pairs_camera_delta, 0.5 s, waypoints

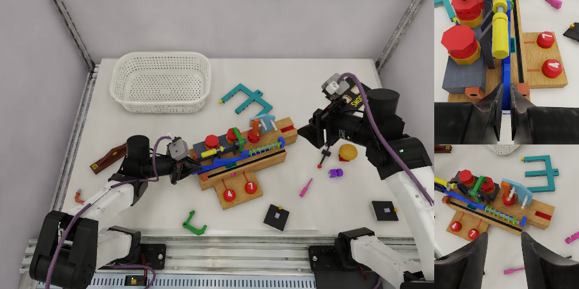R 223 -48 794, -64 -34 69, 73 -56 40, 44. L -57 63 943, 93 -14 35, 31 81 -49, 9. Camera 958, -1 -50 -86

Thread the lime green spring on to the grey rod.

R: position x=+0 y=+1 z=+0 rotation rx=-0.4 ry=+0.4 rz=+0.0 grip=+1 | L: position x=-3 y=+3 z=+5 rotation rx=-0.4 ry=-1.7 rz=-1.8 grip=-9
